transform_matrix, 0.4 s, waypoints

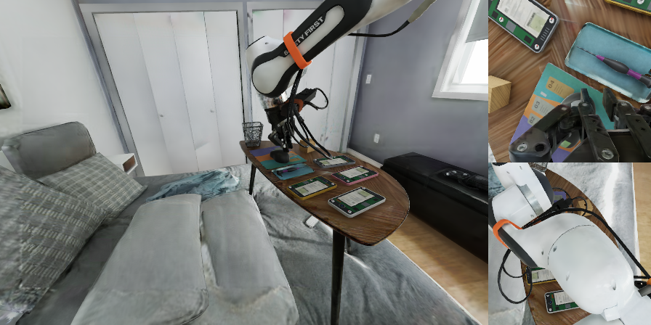R 596 134 83, -1 -33 -94, -45 84 -29, 22. Camera 38 468 327, 87 -26 -42, -31 -95 -5
matrix: -0.893 -0.450 -0.009 0.596 -0.422 0.844 -0.331 0.134 0.157 -0.292 -0.943 0.083; gripper: 0.022

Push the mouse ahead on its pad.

matrix: -0.999 -0.055 0.000 0.602 -0.055 0.998 -0.044 0.125 0.002 -0.044 -0.999 0.072
